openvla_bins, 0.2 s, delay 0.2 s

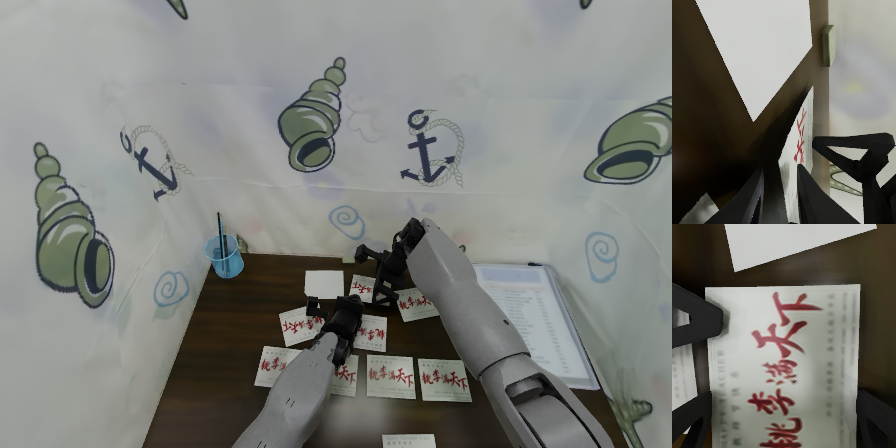R 113 173 893, -38 69 61, 22 -58 79, 89. L 51 202 869, 31 -27 91, 19 -92 -34, 21. Base. Camera 808, 0 -66 -75

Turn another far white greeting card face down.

128 126 128 128 129 129 255 129 124 130 128 128 128 38 128 128 128
